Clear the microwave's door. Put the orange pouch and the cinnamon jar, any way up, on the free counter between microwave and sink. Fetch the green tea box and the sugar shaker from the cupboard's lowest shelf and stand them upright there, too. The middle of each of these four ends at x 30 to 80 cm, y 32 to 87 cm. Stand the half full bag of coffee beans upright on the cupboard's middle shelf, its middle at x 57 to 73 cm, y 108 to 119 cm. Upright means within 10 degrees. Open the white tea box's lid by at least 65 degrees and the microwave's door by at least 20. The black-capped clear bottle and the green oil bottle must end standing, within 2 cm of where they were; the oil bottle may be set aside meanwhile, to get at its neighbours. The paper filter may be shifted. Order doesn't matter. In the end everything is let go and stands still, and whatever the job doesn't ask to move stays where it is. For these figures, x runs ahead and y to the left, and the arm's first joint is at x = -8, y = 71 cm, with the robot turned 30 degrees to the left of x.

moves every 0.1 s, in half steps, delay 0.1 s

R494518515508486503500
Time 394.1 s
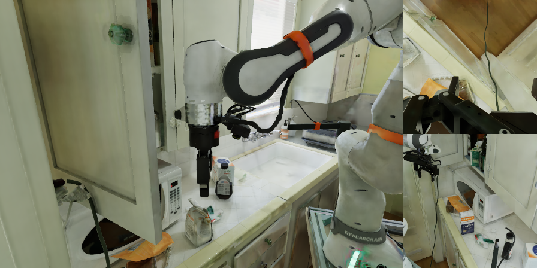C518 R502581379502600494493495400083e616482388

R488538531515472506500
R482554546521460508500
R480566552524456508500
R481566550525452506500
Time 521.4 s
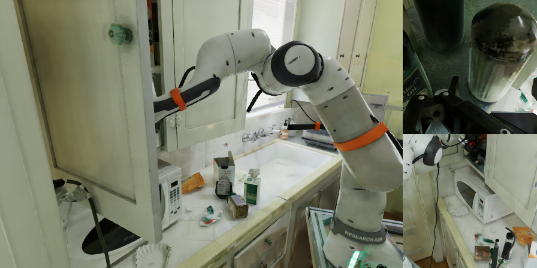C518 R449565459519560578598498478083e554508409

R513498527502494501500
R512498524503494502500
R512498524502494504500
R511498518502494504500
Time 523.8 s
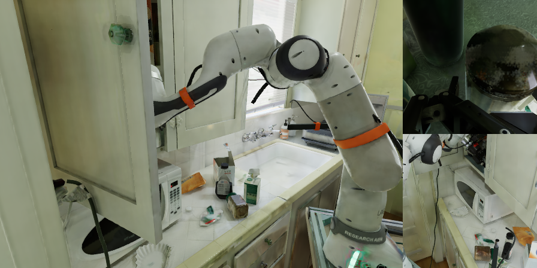C518 R452565467515559579598499481083e558505411

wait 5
R497500500498502499460
R497500500498502499460
R497502500498502499460
R498504499498500499460
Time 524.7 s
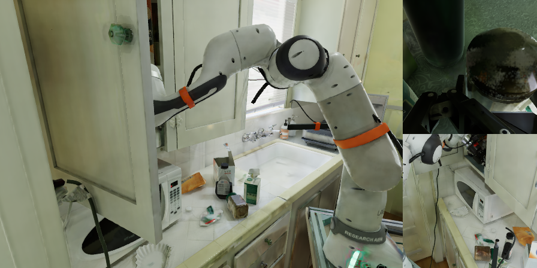C518 R451564467515559579598500481069e558505411

R498504499498500499460
R498504499498500499460
R498504499498500499460
R500504500
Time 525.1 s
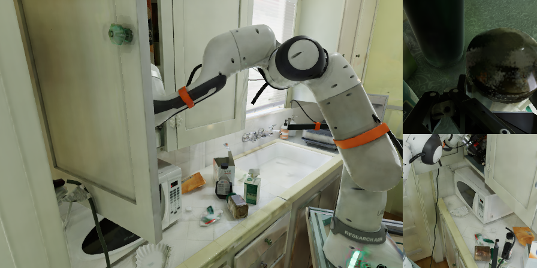C518 R451564467516559579598500481068e558505412

R501504498
R501504498
R501504498
R501492496
R499478492
R500478493
R500478493
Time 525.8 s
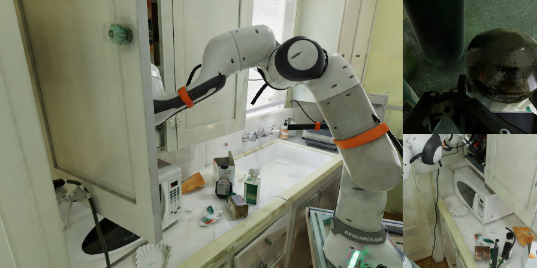C518 R451564467516560579598499481068e558505412

R502478494
R502478494
R504478495
R504478495
R504478495
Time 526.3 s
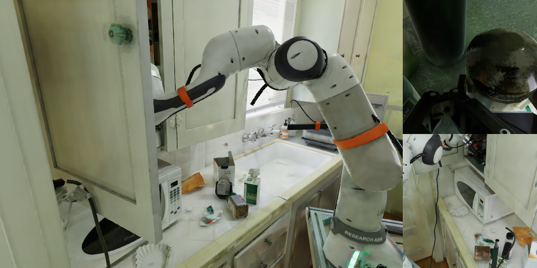C518 R451564466516560578598499481068e558505412

R504480498
R503482500
R504488501
R504492501
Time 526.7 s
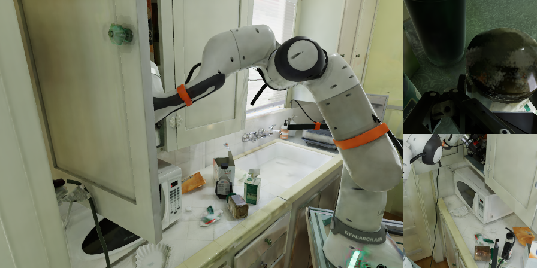C518 R450562466516560578598499481068e557505411

R504496501
R504496501
R504498501
R504500501
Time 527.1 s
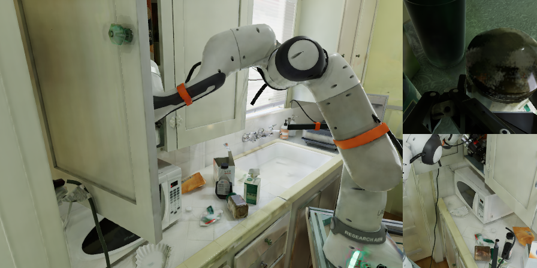C518 R451562466516560578598499481068e558505411

R504500501
R503502502
R503502502
R503502502
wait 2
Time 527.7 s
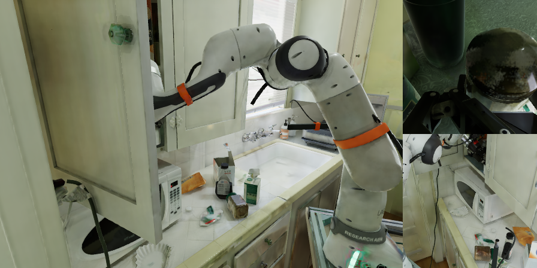C518 R451562466516560578598499481068e558505411

hold
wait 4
R496500475
R495500449
R510494425499496502490
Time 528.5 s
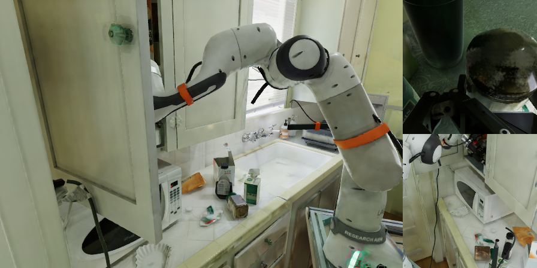C518 R451562464516560578598499481068e559504410

R526484410500494500490
R533482427500494500490
R553470440500490500490
R568464453500486500490
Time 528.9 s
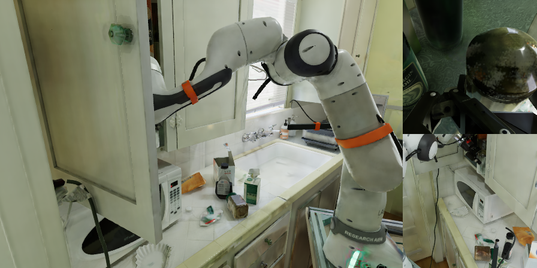C518 R452561454513561578599498486068e562501407

R581460457497480500490
R568466470500482500490
R581476477500478500490
R587490479500476497490
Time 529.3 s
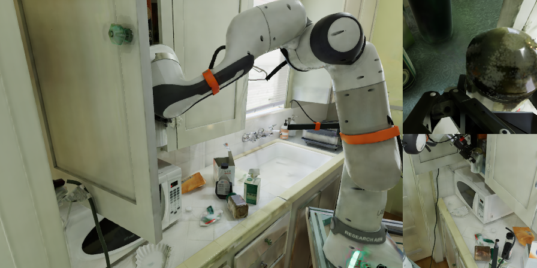C518 R462555447506562578600498494068e575491401

R596502480500474497490
R594522496501478498490
R583540511503482500490
R574558524503486500490
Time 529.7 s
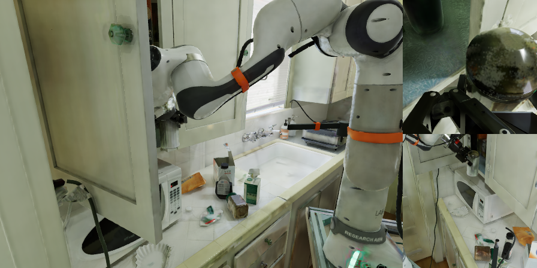C518 R473558446499563577600498503068e588485395

R551548522503490500490
R540550524502492501490
R531550525505494504490
R528556530505494506490
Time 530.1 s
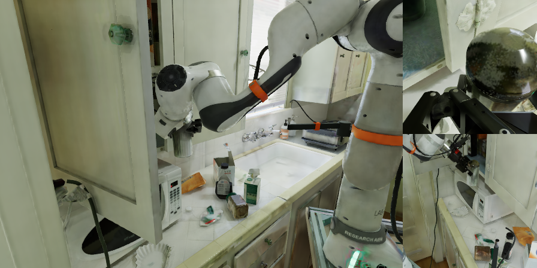C518 R483569450497564577600496507068e596483391

R518540526506494505490
R517544527506494505490
R518544530505492506490
R520552534507492507490
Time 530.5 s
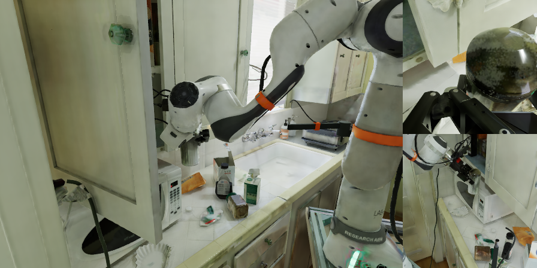C518 R489579454496564577600496508068e597483391

R514538528507494507490
R514542528506494505490
R513546529505492506490
R514556532505492506490
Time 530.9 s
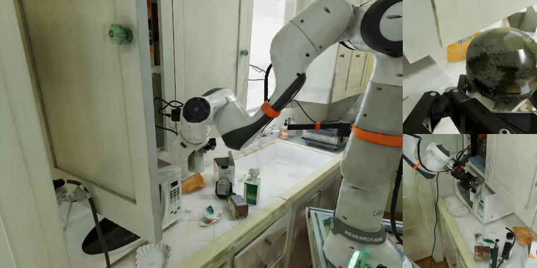C518 R495588459495563578599496509068e597483392

R508546526505492506490
R507552527504494505490
R506556529504492505490
R508564533504492505490
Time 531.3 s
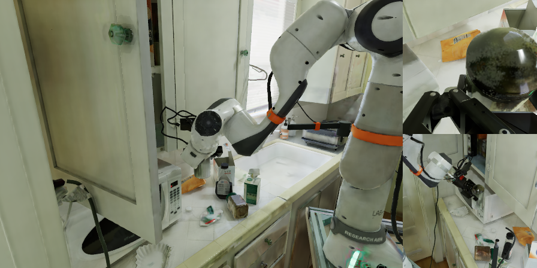C518 R501596464493562578599497511068e595483394

R501554526503494507490
R502558528503494507490
R500560530503492507490
R503568534503492507490
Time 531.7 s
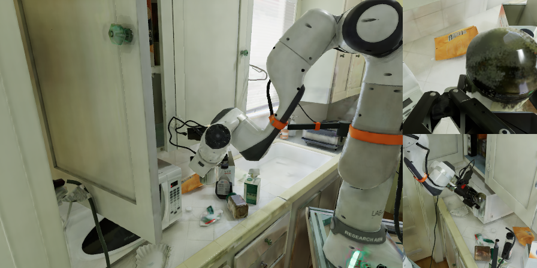C518 R506606468492561579599497513068e593484399

R497556528501492506490
R489560532501490506490
R480564538501488506490
R477572545501486506490
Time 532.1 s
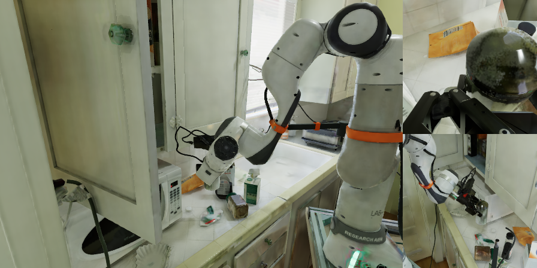C518 R510615473490560579599497515068e589486405

R473560537500488507490
R454560543500484507490
R435558549499480509490
R423564558499476509490
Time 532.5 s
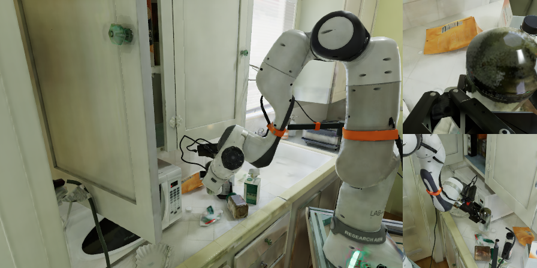C518 R511624479485560579598496521068e584489413

R430554548497480508490
R422554550497480508490e449550567
R411552551497476508490e450554565
R398550555500472507490
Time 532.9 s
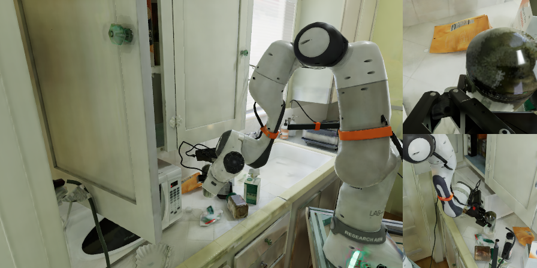C518 R506632487478560577595497530068e579494422

R408542542500476507490
R403546541498476506490
R399550543497474508490
R395552550497472508490
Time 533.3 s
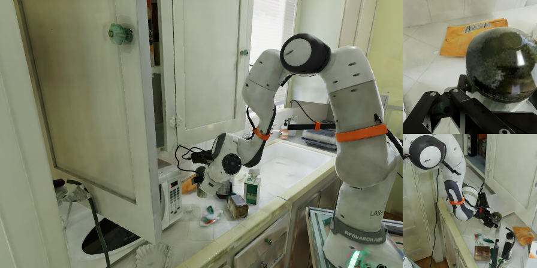C518 R499637493470560574592496540068e575500428

R411544541497478508490
R422554540497484508490
R432556532495488506490
R436556527495490506490
